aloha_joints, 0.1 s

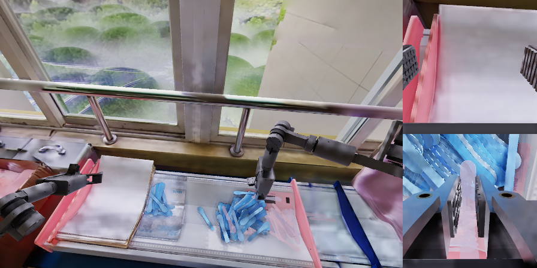R joints -44 73 39 -80 52 87 -28, 463 -234 80, -1 -7 -100, 100 -7 0, 12. L joints 94 90 -74 -112 12 60 -38, 481 439 161, 72 0 -69, 0 -100 -1, 81. Torso joints 205. Base. Camera 58 4 808, 72 1 -69, 4 -100 3
[1.639, 1.577, -1.295, -1.948, 0.206, 1.047, -0.661, 1.00, -0.775, 1.281, 0.674, -1.394, 0.912, 1.521, -0.481, 0.14, 0.205, 0.000, 0.000, 0.000]

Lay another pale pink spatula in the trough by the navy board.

[1.639, 1.577, -1.295, -1.948, 0.206, 1.047, -0.661, 1.00, -0.790, 1.249, 0.674, -1.426, 0.917, 1.510, -0.484, 0.13, 0.205, 0.000, 0.000, 0.000]
